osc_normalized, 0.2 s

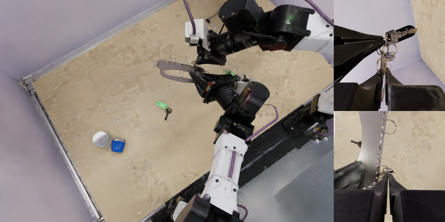R 358 2 232, 44 56 -70, 83 -55 7, 2. L 328 37 237, 96 -8 -27, -23 37 -90, 5. Camera 159 252 809, 20 -14 -97, -55 -83 0

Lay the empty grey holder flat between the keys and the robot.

[0.000, 0.000, 0.000, 0.004, -0.004, 0.001, 1.00, 0.008, 0.007, -0.032, -0.086, 0.038, -0.026, 1.00]
